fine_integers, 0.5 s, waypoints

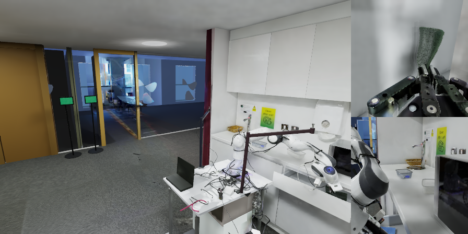R 393 -697 -87, 65 5 -76, 76 6 65, 6. Camera -1462 -1264 862, 47 85 -22, 87 -49 0
39252,-69672,-8666,17481,18897,6943,633

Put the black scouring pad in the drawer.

39059,-69729,-8657,17498,18909,6929,458
